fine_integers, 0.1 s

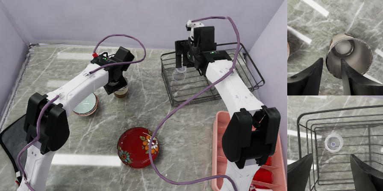R 550 -205 176, 74 14 -66, 19 -98 0, 70. L 462 90 79, 44 23 -87, 56 -83 6, 36. Camera 4 -38 827, 49 0 -87, 3 -100 2
55016,-20461,17618,-27787,-2584,-12616,7039,46231,8958,7880,-28096,-8895,-7776,3629

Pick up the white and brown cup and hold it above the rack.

55015,-20461,17617,-27788,-2588,-12614,7034,46221,9447,7022,-28037,-9054,-7654,3624
